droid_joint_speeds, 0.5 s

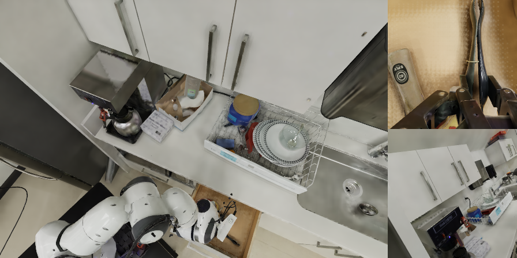R joints -15 61 -26 -110 -49 179 -72, 437 -388 -137, -2 -42 -91, -100 -5 5, 30. Camera 338 -293 1185, 34 29 -89, 64 -77 -1

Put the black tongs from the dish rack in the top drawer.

[0.00, 0.00, 0.00, 0.00, 0.00, 0.01, 0.00, 0.35]
